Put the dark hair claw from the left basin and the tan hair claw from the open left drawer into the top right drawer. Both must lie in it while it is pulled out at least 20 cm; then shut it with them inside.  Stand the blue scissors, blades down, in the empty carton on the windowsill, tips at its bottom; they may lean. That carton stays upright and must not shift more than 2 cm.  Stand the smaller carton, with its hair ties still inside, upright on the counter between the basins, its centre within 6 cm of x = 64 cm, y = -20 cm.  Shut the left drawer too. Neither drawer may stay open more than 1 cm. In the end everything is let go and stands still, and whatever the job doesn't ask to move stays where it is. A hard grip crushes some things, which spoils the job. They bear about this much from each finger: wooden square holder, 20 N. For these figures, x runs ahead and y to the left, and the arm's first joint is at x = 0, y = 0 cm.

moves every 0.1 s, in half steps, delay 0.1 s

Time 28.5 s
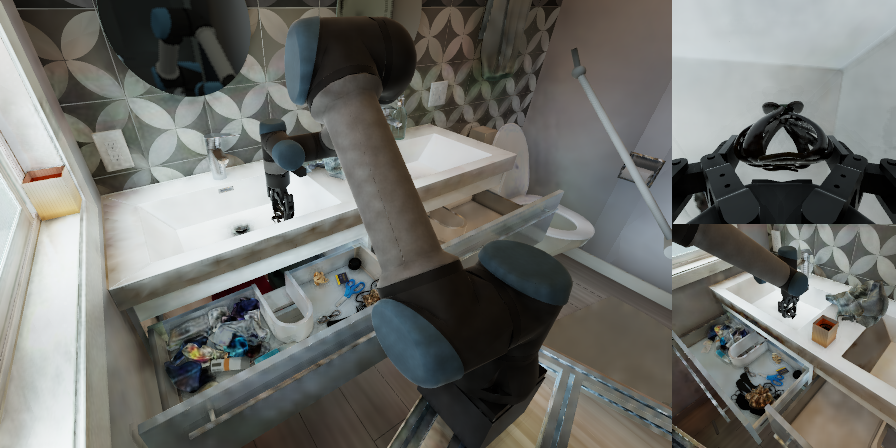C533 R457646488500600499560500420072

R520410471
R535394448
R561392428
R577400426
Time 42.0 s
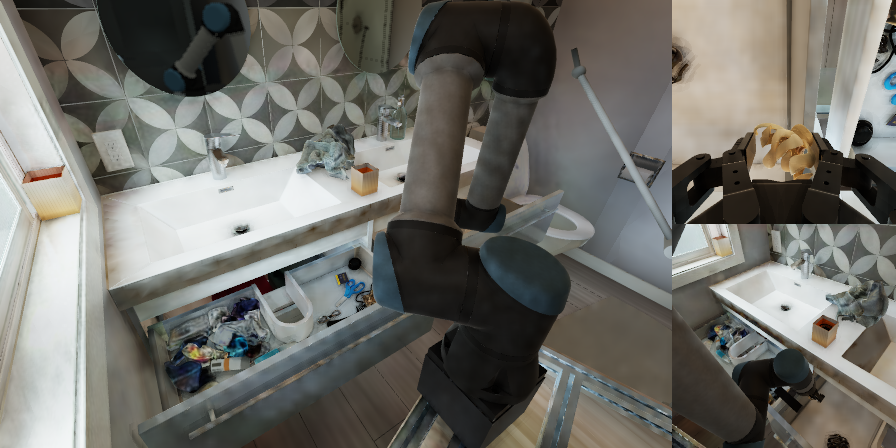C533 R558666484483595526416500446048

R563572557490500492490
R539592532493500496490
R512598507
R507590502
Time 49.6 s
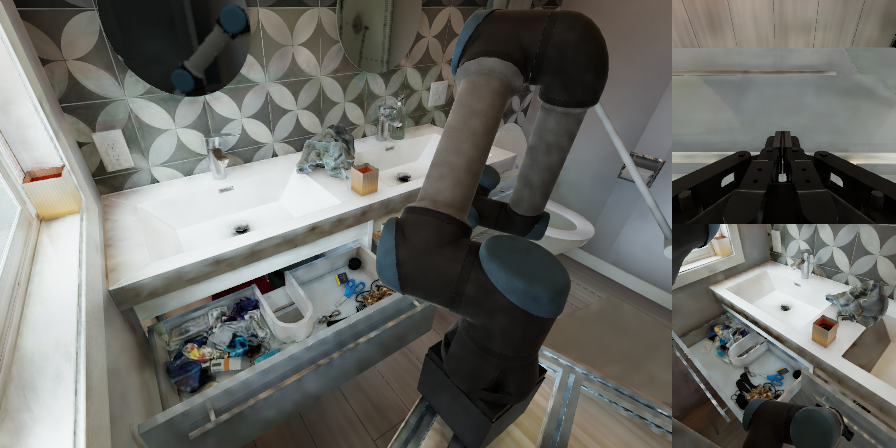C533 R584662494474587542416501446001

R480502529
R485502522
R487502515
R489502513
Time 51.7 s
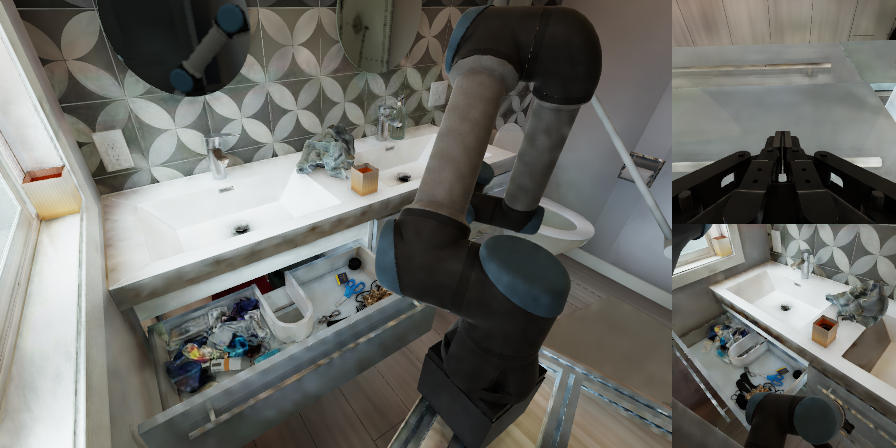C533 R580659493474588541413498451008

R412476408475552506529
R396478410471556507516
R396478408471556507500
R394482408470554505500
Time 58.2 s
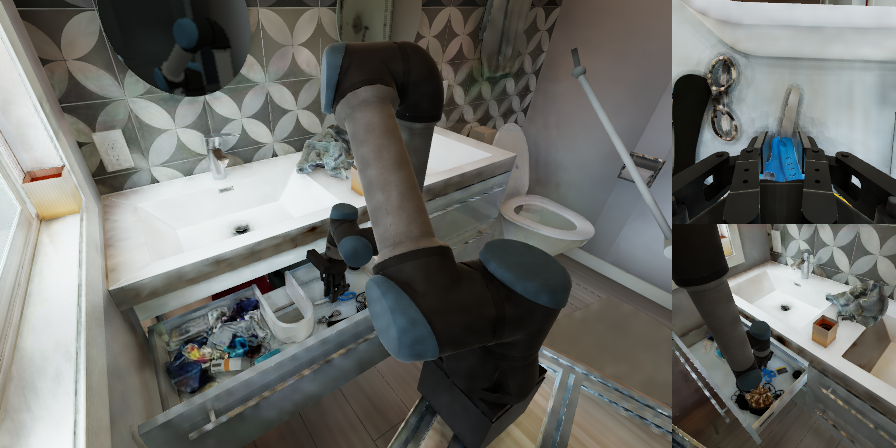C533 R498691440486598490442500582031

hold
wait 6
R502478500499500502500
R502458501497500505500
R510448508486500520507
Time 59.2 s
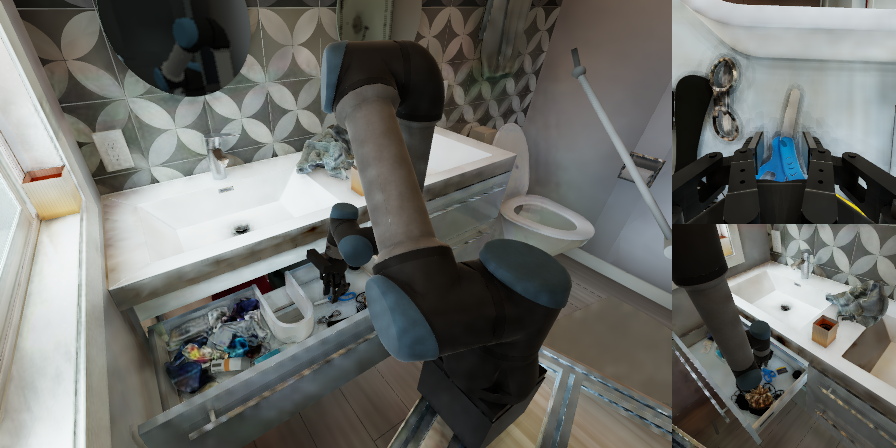C533 R498690440485598489442500582035

R518454514478500530507
R527458520470500544507
R528460524465500552500
R528464524467500551500
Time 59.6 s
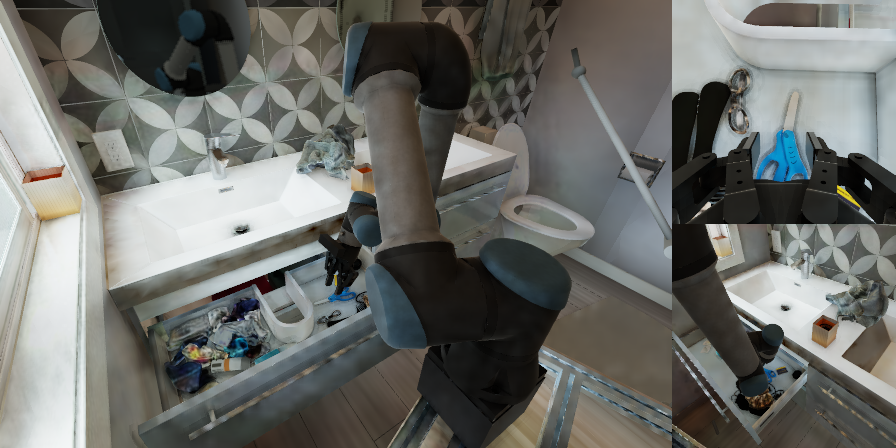C533 R501682442466591475442501581042

R526468523471502544500
R520476516480500529500
R515484513485500522500
R508492506492500510500
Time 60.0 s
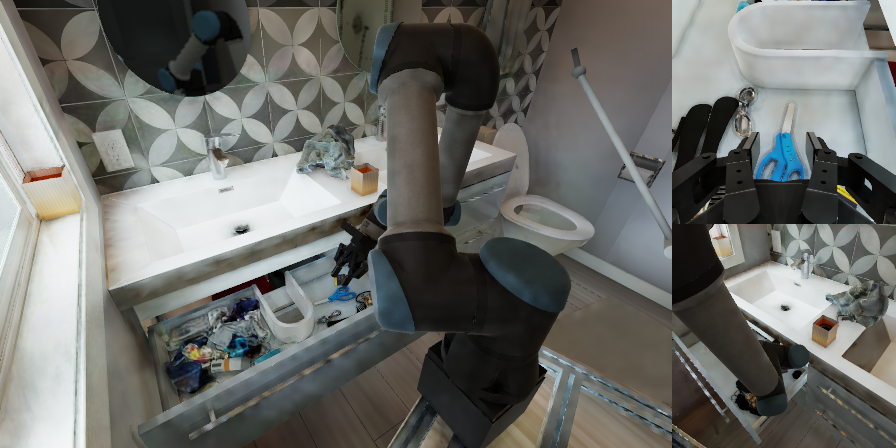C533 R505677445445573460442500581042

R507498502
hold
hold
hold
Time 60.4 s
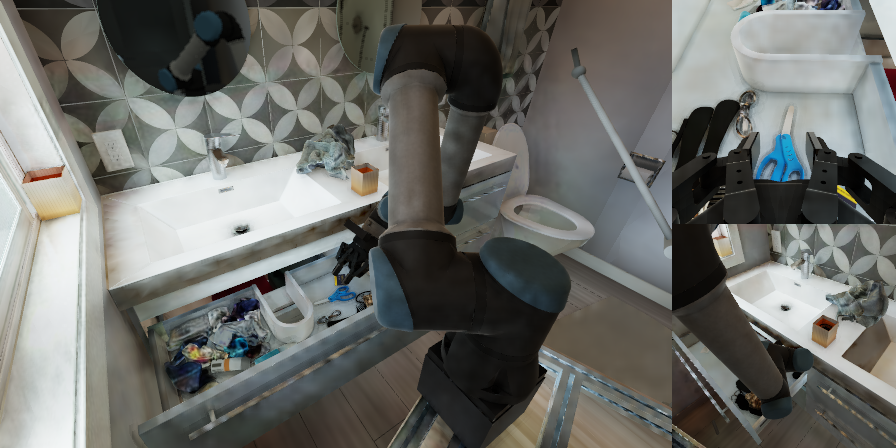C533 R505676445443571459442500581042

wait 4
R488518493
R476538485500504500500
R466556479
R466560479500506500500
R476554485
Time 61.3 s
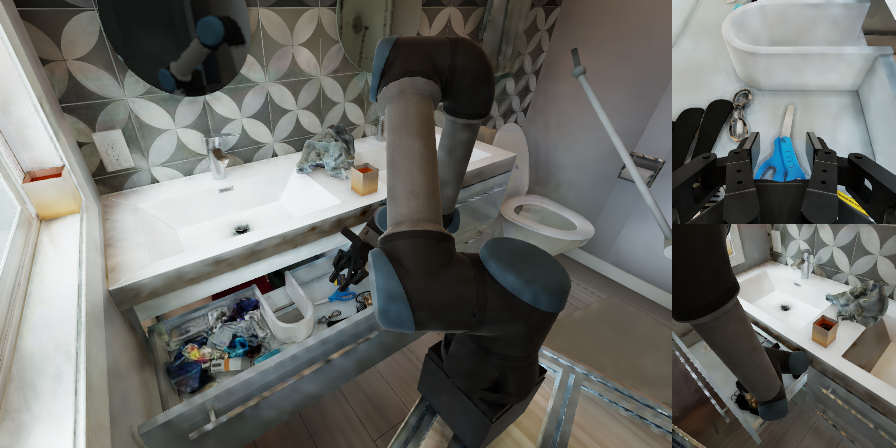C533 R502683443442571460444500583042

R486546493
R495530497
R496522499
R496510499
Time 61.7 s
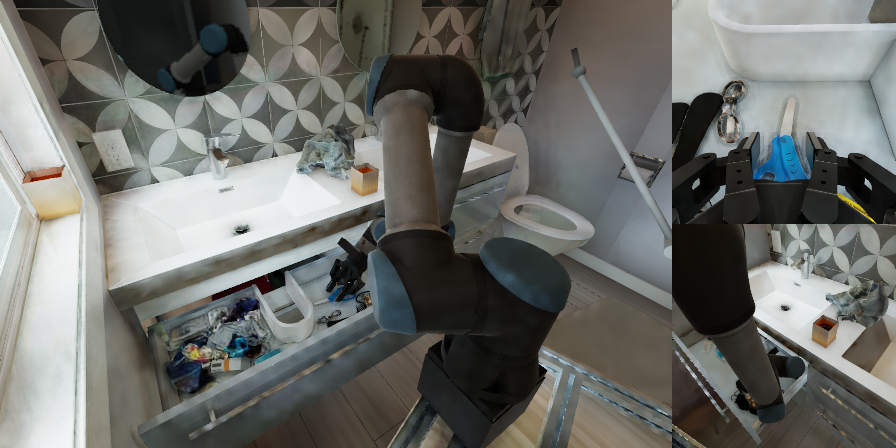C533 R500691442441571461445500583042

R496506501
R496500501500500500460
R496500501500500500460
R496500501500500500460
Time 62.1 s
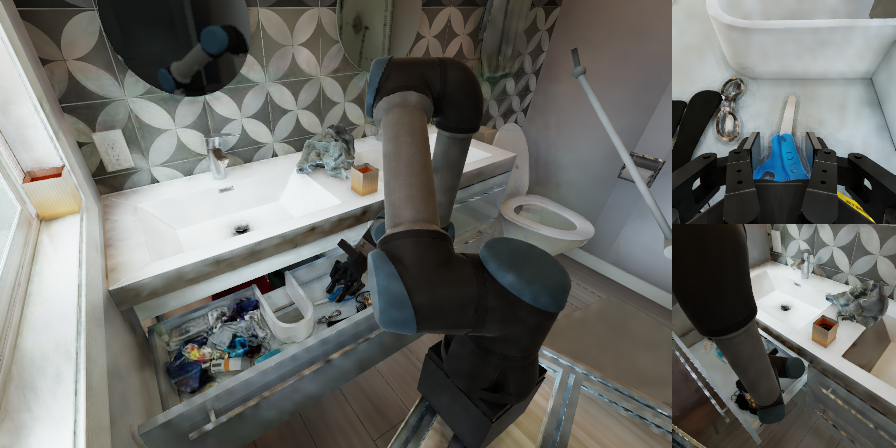C533 R500691442441571461445501583034

R498500500500500500474
R498500500500500500477
R500500500500500500477
R500500500500500500477
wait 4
R503494495
R505488488
R507470488
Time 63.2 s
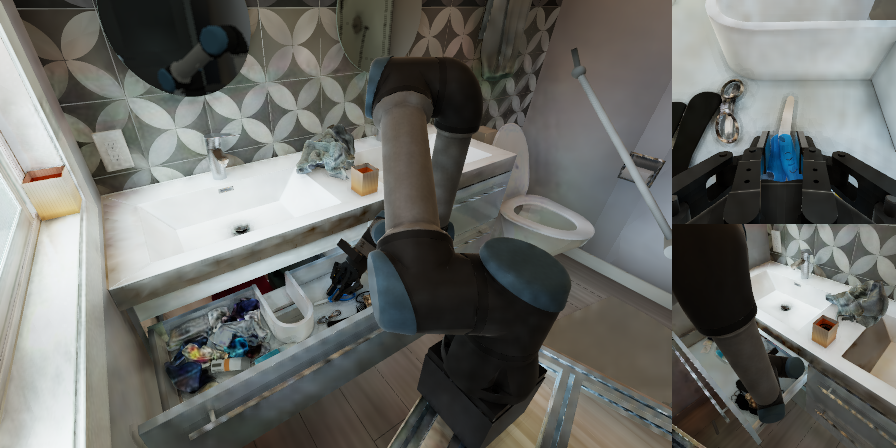C533 R499691441441571460445501583023

R506456492
R506444499
R504442499
R504460501
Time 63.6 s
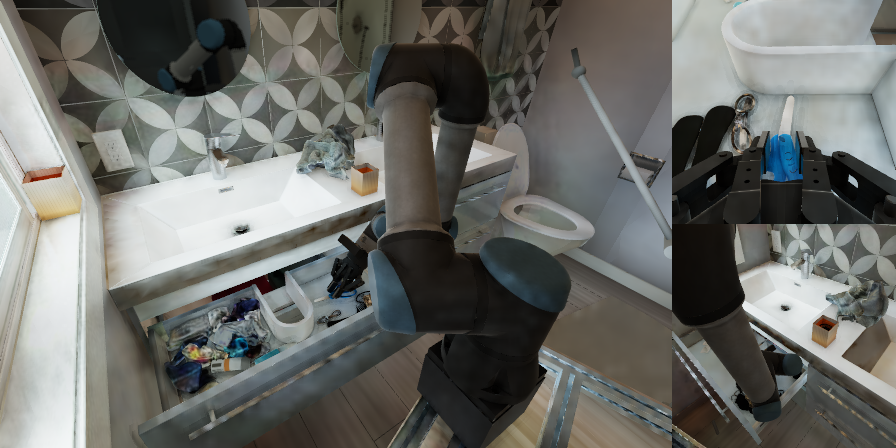C533 R500684439441571460445501583023

R503480503
R503496503
R503496503
R503496503
R503496503
R500498502
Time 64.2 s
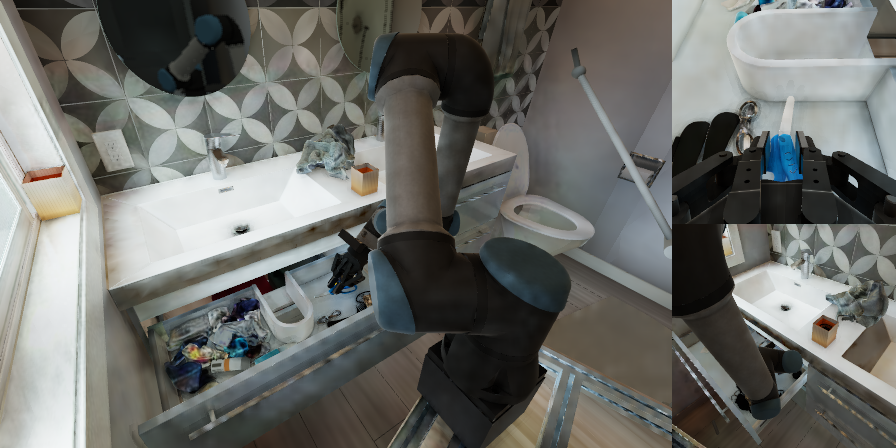C533 R500681439441571460445501583023

R500498502
hold
R500474500
R500450500
R490410494509494502490
R481392488513488503490
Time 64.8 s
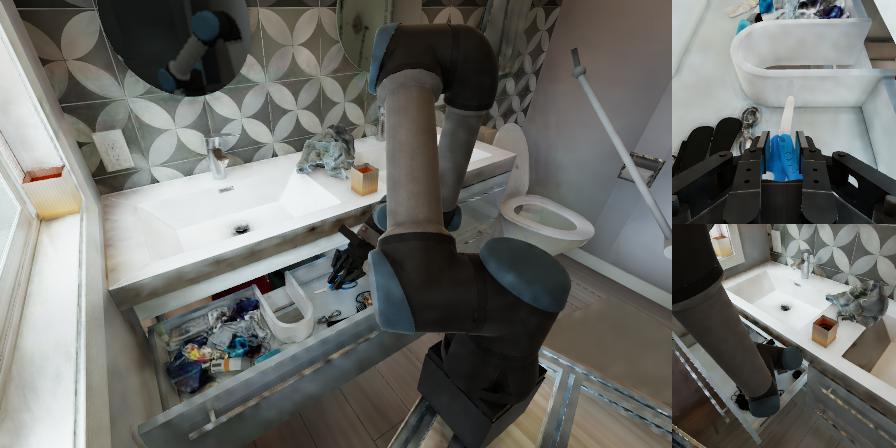C533 R500675439441571461444500583023

R461376474524476505490
R448376465530470505490
R439374459539464507490
R436376458539464507490
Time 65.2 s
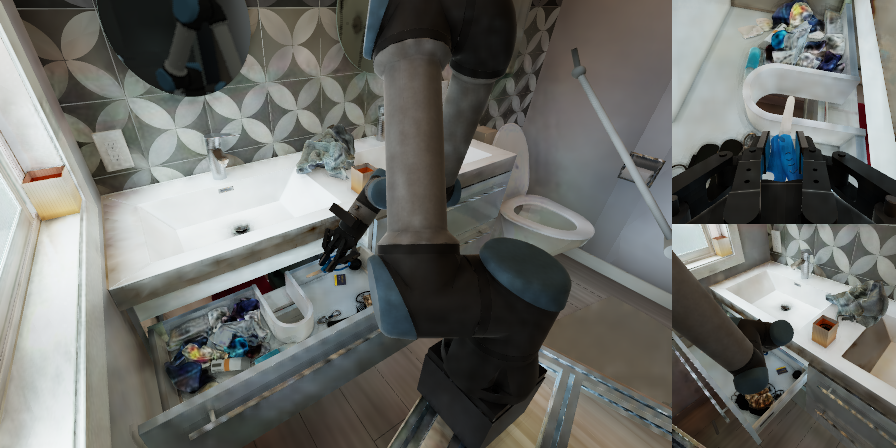C533 R494653435445575464433486573023

R431378459539462507490
R425382460539462507490
R417386462539462509490
R411390464539462509490
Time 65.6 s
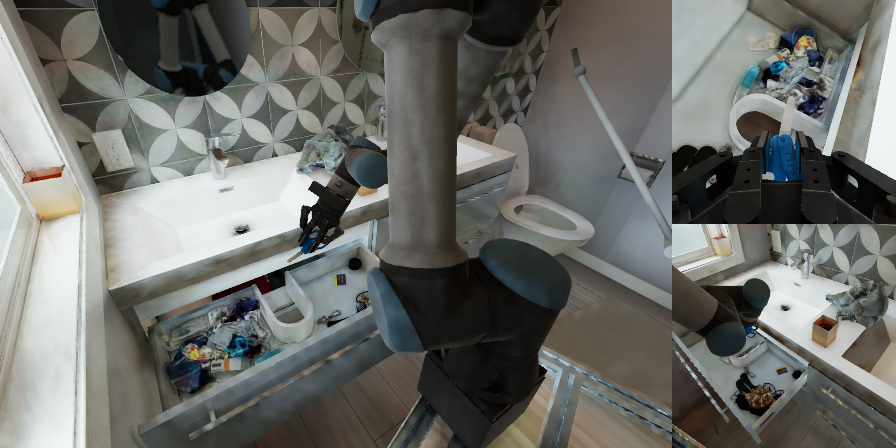C533 R481630428449581471420467550023

R405394463541460509490
R399396467541460509490
R394402470541458509490
R391404473542458511490
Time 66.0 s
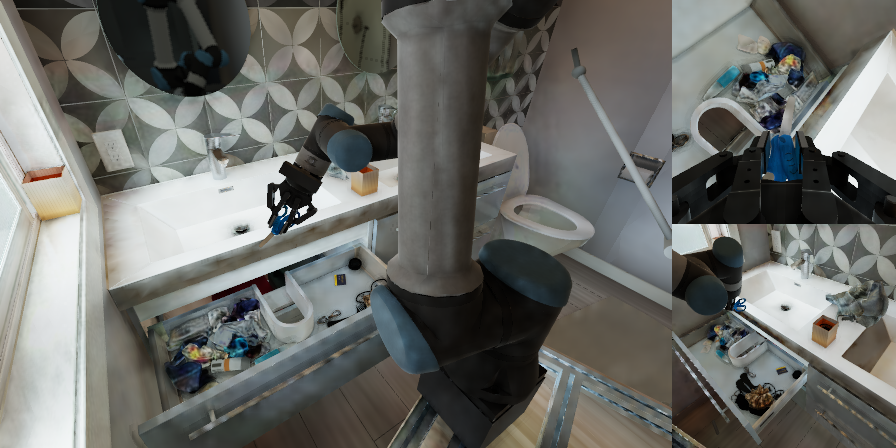C533 R464611422450584480413453519023

R389408473544458510490
R386406472542460511490
R386408472541460509490
R385408474541458509490
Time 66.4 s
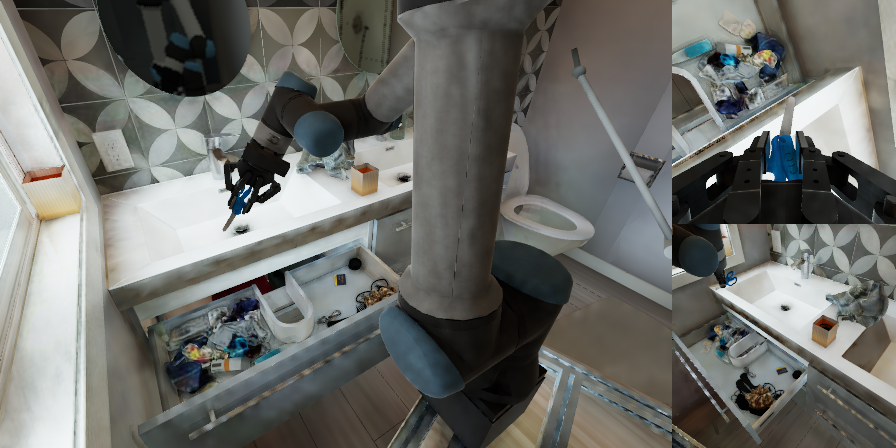C533 R444594417449585489416448483023

R383410477544458510490
R379414478544458510490
R376420480541460509490
R373424483541460509490
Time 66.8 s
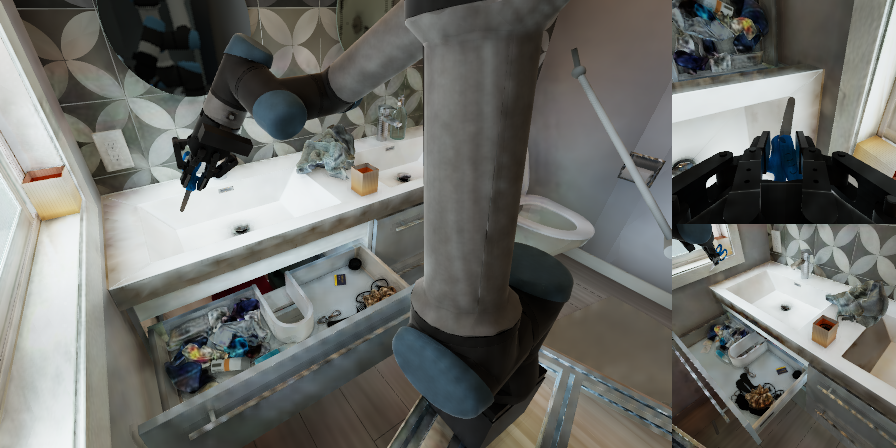C533 R423578413446584499428453449023

R370432488541460509490
R368436491543460508490
R363446496543462506490
R360450499543464506490
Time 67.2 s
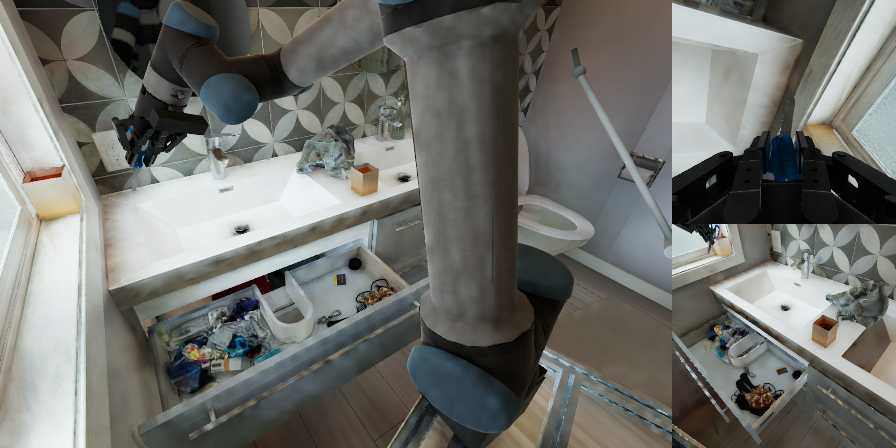C533 R400564412441580507447467422023

R357458504541466507490
R358460507541466507490
R360470509539468507490
R363478510534470506490
